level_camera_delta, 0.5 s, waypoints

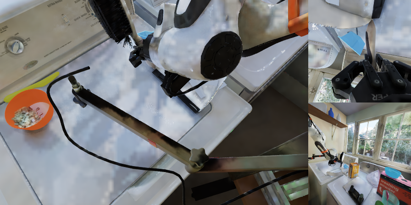R -37 439 412, -40 64 66, -73 21 -65, 23. Camera 533, 0 89 46, 100 0 0

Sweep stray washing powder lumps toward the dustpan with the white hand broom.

R502488508502500500477
